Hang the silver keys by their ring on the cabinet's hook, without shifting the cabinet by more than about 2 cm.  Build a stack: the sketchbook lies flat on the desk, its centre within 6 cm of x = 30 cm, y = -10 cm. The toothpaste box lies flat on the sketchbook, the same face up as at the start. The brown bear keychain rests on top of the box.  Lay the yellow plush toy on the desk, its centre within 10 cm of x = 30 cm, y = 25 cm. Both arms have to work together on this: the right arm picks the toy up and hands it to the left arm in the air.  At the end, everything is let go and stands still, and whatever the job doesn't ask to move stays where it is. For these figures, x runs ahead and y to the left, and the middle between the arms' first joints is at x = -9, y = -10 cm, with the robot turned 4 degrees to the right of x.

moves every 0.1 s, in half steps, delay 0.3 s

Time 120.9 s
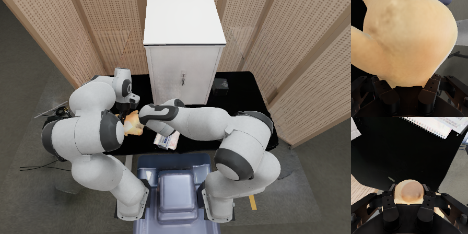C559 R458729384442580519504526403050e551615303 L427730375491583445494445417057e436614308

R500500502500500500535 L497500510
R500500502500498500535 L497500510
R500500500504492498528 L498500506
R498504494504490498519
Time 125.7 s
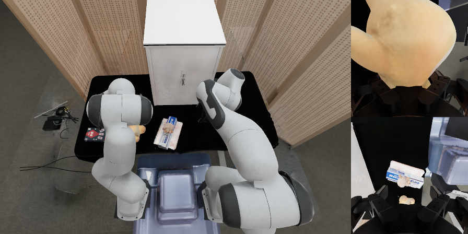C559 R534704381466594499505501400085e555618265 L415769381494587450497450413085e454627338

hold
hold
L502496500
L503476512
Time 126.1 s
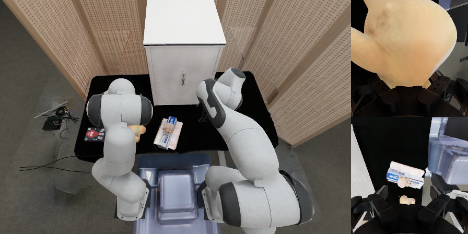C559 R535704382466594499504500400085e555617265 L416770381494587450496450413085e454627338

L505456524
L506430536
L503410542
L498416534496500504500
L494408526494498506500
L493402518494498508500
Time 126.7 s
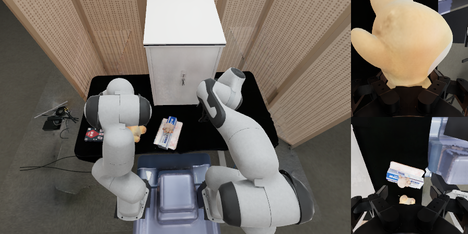C559 R535704382466594498504500400085e555617265 L417766384496588452495452412085e453626336

L493402512494498508500
L494400508494498508500
L492406502494498508500
L490414497493498510500
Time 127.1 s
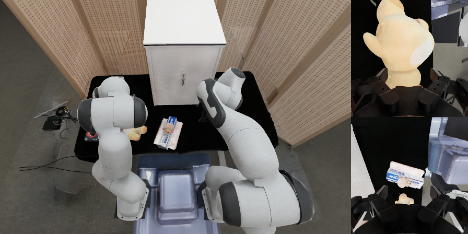C559 R535704382466594498504500400085e555617265 L418755389497588453494453412085e450622331

L490426495493498510500
L490438493493496510500
L490450493493496510500
L490458491493496510500
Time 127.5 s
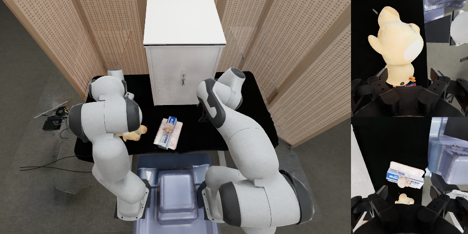C559 R535704382466594498504500400085e555617265 L418744390497588453493453412085e446619325

L488460493493498510500
L488462493493498510500
L488460493493498510500
L488460493493498512500
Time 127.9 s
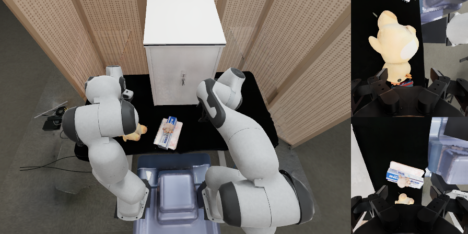C559 R535704381466594498504500400085e555617265 L418738390498588453493453412085e444618321

L488462493493498512500
L488468493493496510500
L488474493493496510500
L486478493493496510500
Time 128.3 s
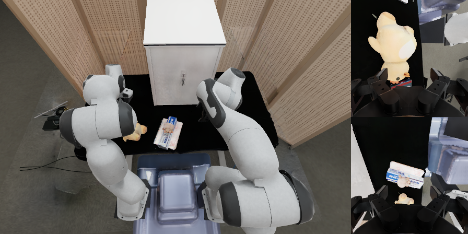C559 R535704381466594498504500400085e555617265 L418736390498588453493453412085e443617320

L486480493493498510500
L488480495493498512500
L488482495493498512500
L490484497494498508500
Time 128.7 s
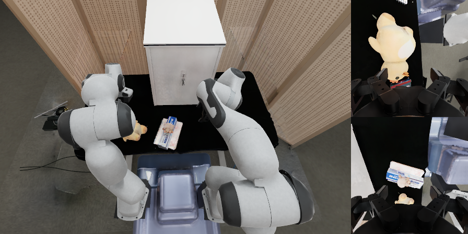C559 R535704381466594498504500400085e555617265 L419734390498588453493453412085e442617319

L494490500496498506500
L494496500
L496500500
hold
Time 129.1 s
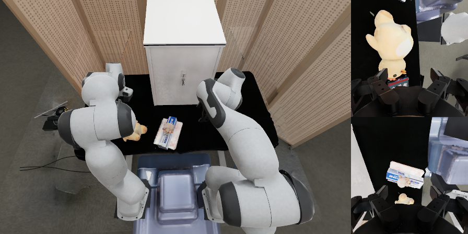C559 R535704381466594498504500400085e555617265 L418732389495587451495451413085e443617319

L500504500
L500504500
L500504502
hold
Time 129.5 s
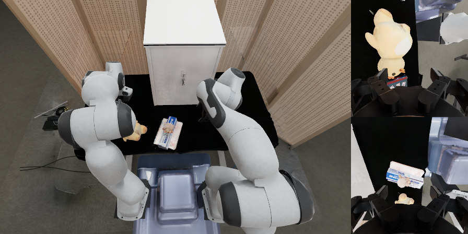C559 R535704381466594498504500400085e555617265 L417731389494587450497450413085e443617319

hold
hold
hold
hold
hold
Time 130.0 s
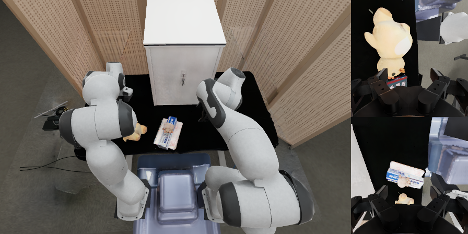C559 R535704381466594498504500400085e555617265 L417732389494586450497450414085e443617319

hold
hold
hold
hold
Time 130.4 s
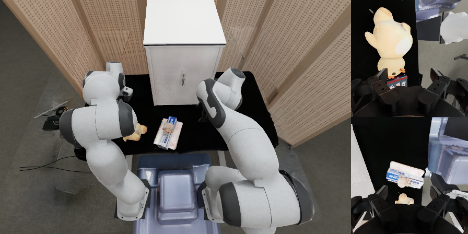C559 R535704381466594498504500400085e555617265 L417732389494586450497450414085e443617319

hold
hold
hold
hold
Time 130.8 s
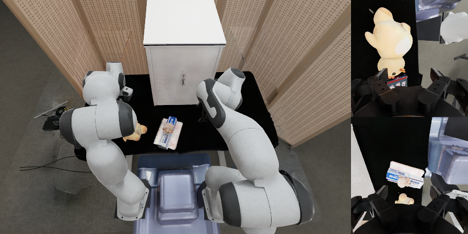C559 R535704381466594498504500400085e555617265 L417732389494586450497450414085e443617319

hold
hold
hold
hold
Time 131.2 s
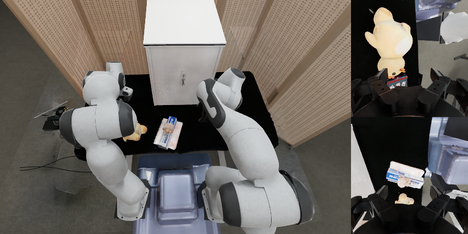C559 R535704381466594498504500400085e555617265 L417732389494586450497450414085e443617319

done
